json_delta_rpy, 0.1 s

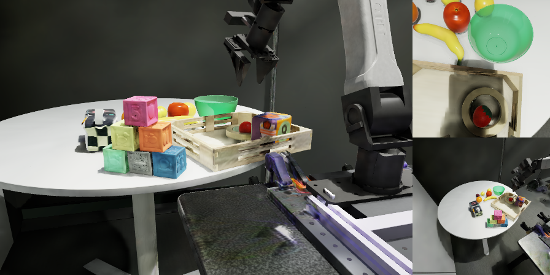R 461 25 168, 51 22 -83, 40 -92 0, 73. Camera -369 356 278, 93 -23 -29, -24 -97 0

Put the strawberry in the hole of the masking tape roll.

{"done": true}
